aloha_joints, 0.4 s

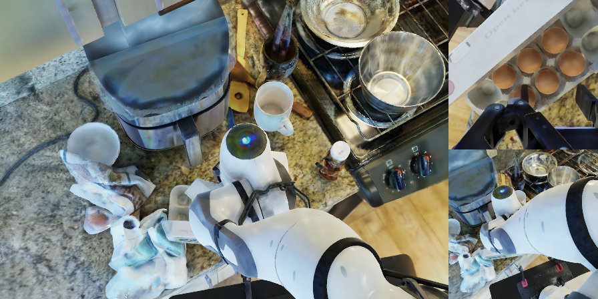R joints 8 -10 5 -159 3 147 63, 364 87 83, -3 1 -100, 80 60 -1, 55. Camera 78 173 1284, 32 -6 -95, -18 -98 0
[0.132, -0.182, 0.088, -2.780, 0.052, 2.566, 1.097, 0.63]

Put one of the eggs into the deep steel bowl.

[0.106, -0.146, 0.097, -2.771, 0.024, 2.615, 1.193, 0.62]
